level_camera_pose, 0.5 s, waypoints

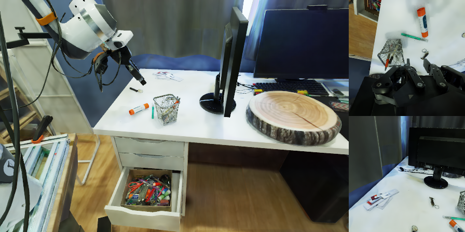R -141 319 720, 47 87 16, -34 1 94, 41. Camera 500, 0 58 82, 100 0 0
R465580430547587516466501594041

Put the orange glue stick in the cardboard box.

R459591434519597515437500578047
